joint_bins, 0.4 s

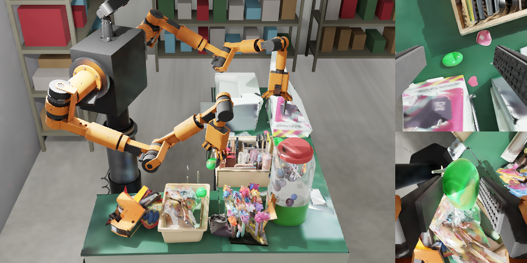R joints 162 -98 -97 -57 19 135 -45, 488 -130 212, -15 14 -98, 91 -36 -19, 39. L joints -151 -81 125 -62 -45 106 55, 641 324 209, 3 -15 -99, -100 -8 -1, 70. Camera 918 -1473 1317, -28 77 -56, 94 34 0

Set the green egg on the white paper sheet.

127 115 170 153 120 103 200 102 144 124 102 84 106 138 108 255
